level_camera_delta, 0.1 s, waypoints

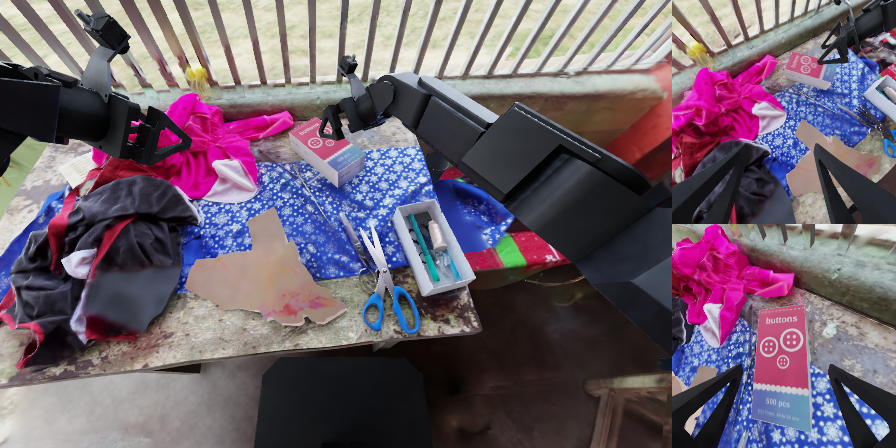R 6 425 502, -59 74 32, 70 28 65, 99. L -248 273 311, 31 76 57, 88 0 -48, 73. Base. Camera 718, 0 86 50, 100 0 0

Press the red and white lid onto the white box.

R497502501501499500501 L500499500501500500501 B500500500
